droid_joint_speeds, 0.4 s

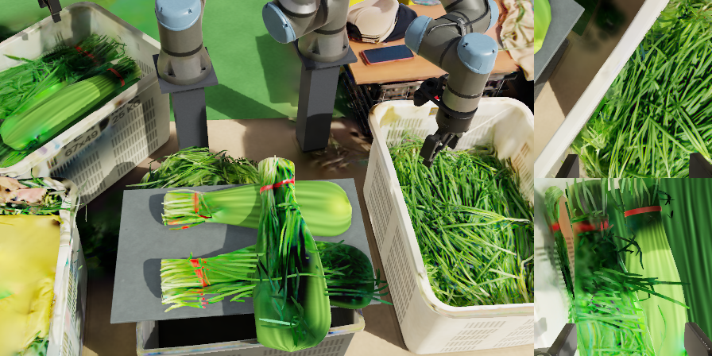R joints -199 -91 -130 -47 90 138, -254 -554 487, 0 1 -100, 92 39 0, 87. L joints -66 -106 -111 -51 89 -182, 542 302 494, 0 0 -100, -43 90 0, 88. Camera 1280 -354 1481, -61 19 -77, 27 96 3

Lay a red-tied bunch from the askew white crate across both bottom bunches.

[0.00, 0.00, 0.00, 0.00, 0.00, 0.00, 0.00, 0.04, 0.01, -0.01, 0.00, 0.01, 0.00, 0.00]
